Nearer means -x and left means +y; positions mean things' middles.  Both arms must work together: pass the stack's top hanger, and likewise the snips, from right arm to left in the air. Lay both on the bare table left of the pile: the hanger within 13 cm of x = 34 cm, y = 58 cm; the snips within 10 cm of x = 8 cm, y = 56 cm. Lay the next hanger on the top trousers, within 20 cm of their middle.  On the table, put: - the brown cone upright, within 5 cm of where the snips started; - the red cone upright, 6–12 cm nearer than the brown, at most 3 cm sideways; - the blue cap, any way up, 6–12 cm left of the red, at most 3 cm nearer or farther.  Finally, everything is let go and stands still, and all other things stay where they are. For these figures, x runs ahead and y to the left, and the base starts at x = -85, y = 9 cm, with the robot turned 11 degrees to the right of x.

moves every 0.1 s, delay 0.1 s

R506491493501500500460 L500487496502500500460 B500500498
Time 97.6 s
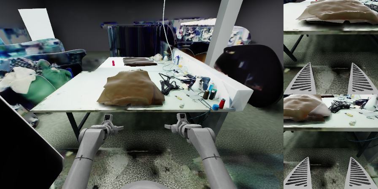C529 R561660414499564577600500501119e553601266 L449661413500566575600500500119e438601265 E500530

R512483487502500500460 L500474492505500500460
R519477478503500500475 L499462485507500500460
R521473473504500500500 L499457481508500500460
R522472471504500500500 L499454481508500500468
R521473470504500500500 L499455480508500500491
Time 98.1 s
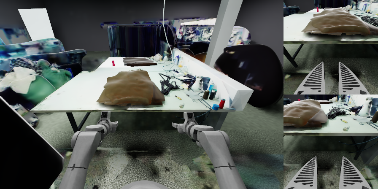C529 R567649408499559580600500501075e556602259 L449646409500558582600500500044e438602258 E500530

R522472470504500500500 L498454481508499500500
R521472470504500500500 L498454481508499500500
R521472471504500500500 L498453481508500500500
R520472471503500500500 L499454481508500500500
R521472471503500500500 L499454481508500500500
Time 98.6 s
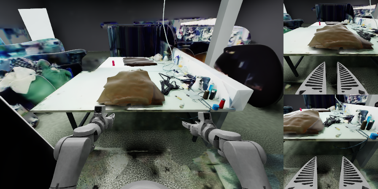C529 R579634394500552585600500500075e561603244 L449621401500544590600500500034e438602245 E500530

R520471472504500500500 L499453481508500500500
R517476475503499500500 L499459484507500500500
R513479479503499500500 L499467486506500500500
R506489488 L500483492503500500500
R500498496 L500494497
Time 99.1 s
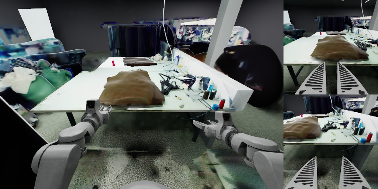C529 R589619382500547588600500500075e565602234 L448599393500532595600500501034e438602237 E500530

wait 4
B505500498
B510501496
B515501495
B519501495
B521501495
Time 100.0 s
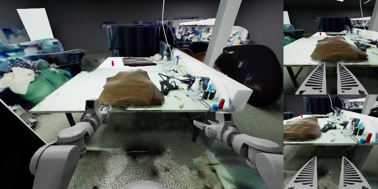C529 R589619382500547588600500500075e565602233 L448598393500532595600500500034e438601236 E500530

B521502495
B522502495
B522502495
B522503495
B522503495
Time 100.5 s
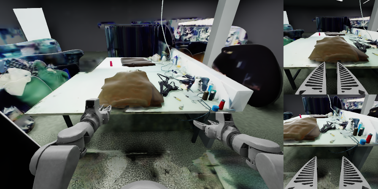C530 R588622379500547588600500500075e564605231 L448601391500532595600500500034e436605234 E500530

B522503495
B522503495
B522502495
B522502495
B522502495
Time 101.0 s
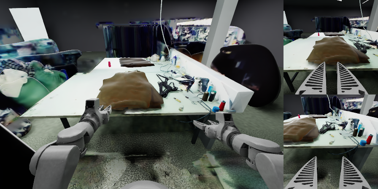C530 R591620378500547588600500500075e567603229 L451599389500532595600500500034e440603233 E500530

B522502495
B522503495
B522503495
B522503495
B521503494
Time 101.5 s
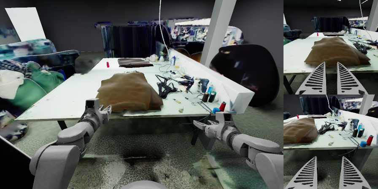C530 R587621378500547588600500500075e563604230 L446600390500531595600500500034e436603233 E500530

B521503495
B521503495
B522502495
B522502495
B522502495
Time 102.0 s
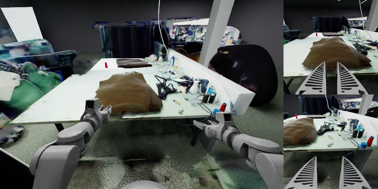C530 R586624380500547588600500500075e562606231 L446603392500531595600500500034e435606235 E500530

B522502495
B522502494
B522503494
B522503495
B522503495
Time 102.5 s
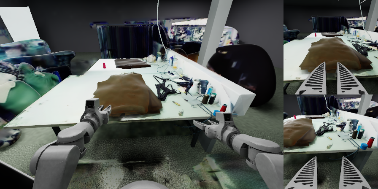C530 R587621380500547588600500501075e564604231 L447600391500531595600500501034e436604234 E500530

B522503495
B522502495
B522502495
B522502495
B522502495
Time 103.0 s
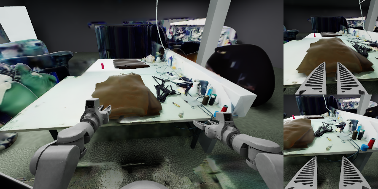C530 R588622376500547588600500500075e564604227 L448601388500531595600500500034e436604231 E500530

B522502495
B522502495
B522502495
B521502495
B521502495
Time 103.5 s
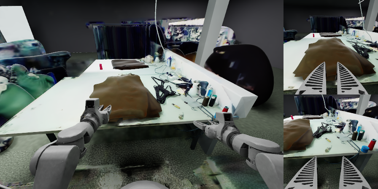C530 R583623378500547588600500500075e560605229 L443602389500531595600500500034e432605232 E500530

B521502494
B522502495
B522502495
B522501495
B522501495
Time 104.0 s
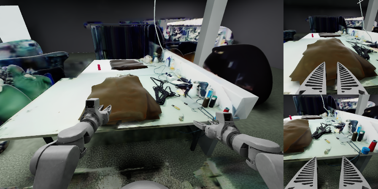C529 R587622380501547588600500500075e562605231 L446601393501531595600500500034e434605236 E500530

B522501494
B522501495
B522501495
B522501495
B522501495
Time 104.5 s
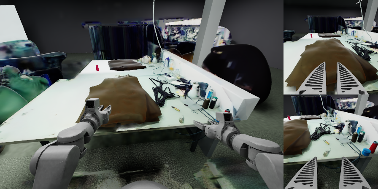C530 R588622378500547588600500500075e564604230 L448600390500531595600500500034e437604233 E500530

B522501495
B522500495
B522500495
B522500495
B522500494
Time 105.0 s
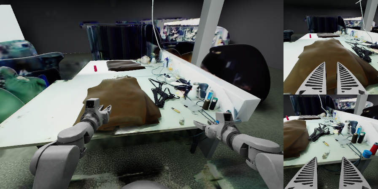C530 R591620379499547588600500501075e568603230 L450599389499531595600500501034e441603232 E500530

B522500495
B522501495
B522501495
B522501495
B522501495
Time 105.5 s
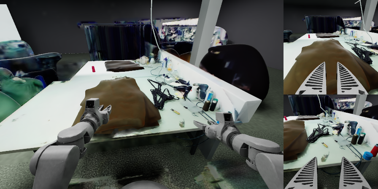C530 R589621377499547588600500501075e567603228 L449600387499531595600500501034e439603230 E500530

B522500495
B522500495
B522500495
B522500494
B522501495
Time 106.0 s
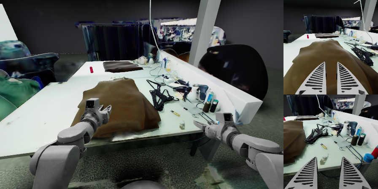C530 R588622381499547588600500502075e566604232 L448601391499531595600500501034e439604234 E500530

B522501494
B522501495
B522501495
B522500495
B522500495
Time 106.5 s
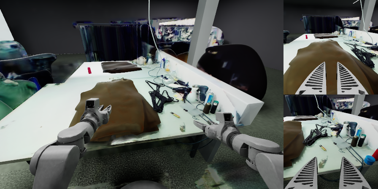C530 R585624375500547588600500500075e561606227 L444602387500531595600500500034e433606230 E500530

B522500495
B522500495
B522501495
B522501495
B522501495
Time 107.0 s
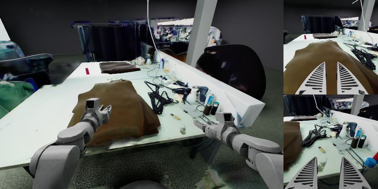C530 R588619378499547588600500501075e565601229 L447598389499531595600500501034e437601232 E500530

B522501495
B522500495
B522500495
B522500495
B523500494
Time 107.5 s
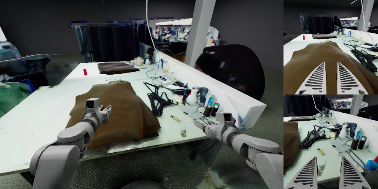C530 R589623378500547588600500500075e565605230 L449601390500531595600500500034e437605233 E500530

B523501494
B523501495
B522501495
B522501495
B522500495
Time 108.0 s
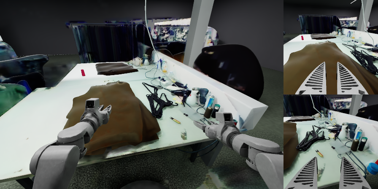C530 R589620379499547588600500501075e566603230 L449599390499531595600500501034e438603233 E500530

B522500495
B522500495
B522500495
B522501495
B522501495
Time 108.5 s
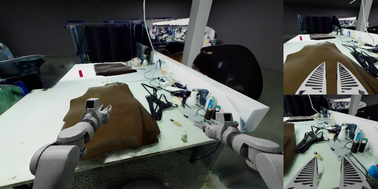C530 R590621379501547588600500499075e563604231 L449600393502531595600500498034e436604236 E500530

B522501495
B522501495
B522500495
B522500495
B522500494
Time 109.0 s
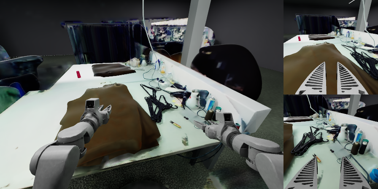C530 R590621379499547588600500501075e567603231 L449599390499531595600500501034e439603233 E500530

B522501494
B522501495
B522501495
B522501495
B522501495
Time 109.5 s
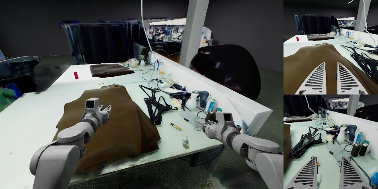C530 R589621379500547588600500500075e565603231 L449599392500531595600500500034e437603235 E500530

B522500495
B523500495
B523500495
B523501495
B522501495
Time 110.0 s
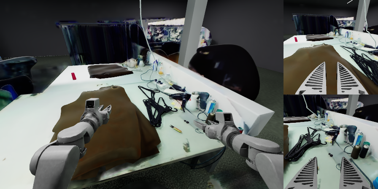C530 R587619380500547588600500500075e563602231 L446598391500531595600500500034e436602234 E500530

B522501495
B522501495
B522501495
B522500495
B522500494
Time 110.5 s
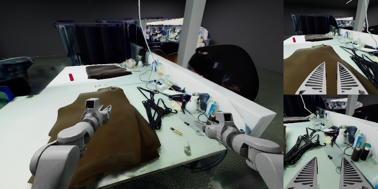C530 R588621381499547588600500501075e565603233 L447599392499531595600500501034e438603235 E500530

B522500494
B522501495
B522501495
B522501495
B522501495
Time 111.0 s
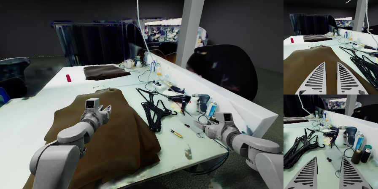C530 R590622378500547588600500501075e567604230 L450600390500531595600500500034e439604233 E500530

B522501495
B522501495
B523501495
B523500495
B523500495
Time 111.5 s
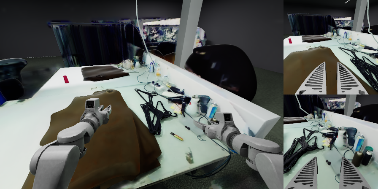C530 R588623381500547588600500500075e563605232 L448601393500531595600500500034e436605236 E500530

B522500495
B522501495
B522501495
B522501495
B517500496
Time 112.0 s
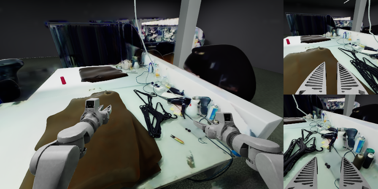C530 R589622377500547588600500500075e565605228 L448601388500531595600500500034e437604231 E500530

B512500498
B508500499
hold
hold
hold
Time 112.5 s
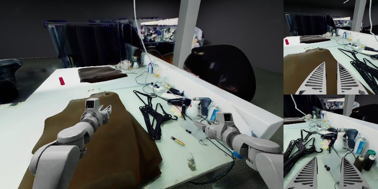C529 R590620378499547588600500501075e567602229 L449598389499531595600500501034e439602232 E500530

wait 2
R505502499500502500500e501500499
R519510496499505500500e504499495
R538521490498510500500e509497489
R558530483497516500500e513496484
R570536474496520501500e515494482
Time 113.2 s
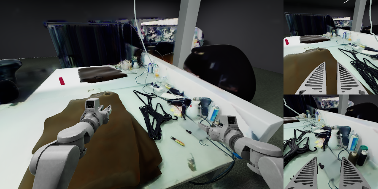C530 R598626376508548587600500491075e568603227 L447600388499531595600500502034e438603231 E500530

R578538464495522501500e516493481
R579537457494523501500e515493482
R572533454494522501500e514493484
R558526459495518501500e512494487
R537517472497511501500e508496491
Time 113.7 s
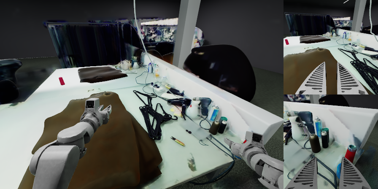C530 R632642361535555576590501457075e574600219 L447600388499531595600500502034e438603231 E500530

R516507487498505500500e504498496
R504501496
hold
hold
hold
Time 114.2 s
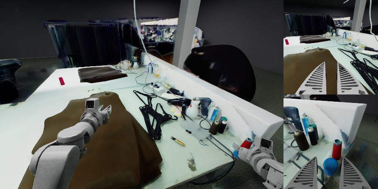C530 R642646353543557570585499448075e576599217 L447600388499531595600500502034e438603231 E500530

hold
R500505502500502500500
R502509503500504500500
R505508503501505500500
R506506503501505500500
R505506503501505499500
R505506504501505499500
